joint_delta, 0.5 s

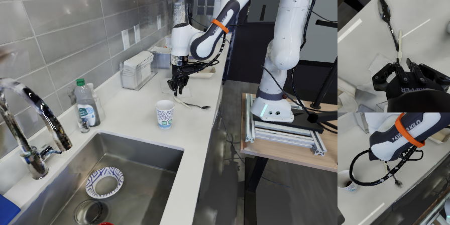R joints 3 4 13 -141 -3 146 50, 464 141 231, 1 0 -100, 52 85 1, 33. Camera 214 1039 742, 26 -78 -57, -95 -32 0

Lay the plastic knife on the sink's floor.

R506563484498468560516499
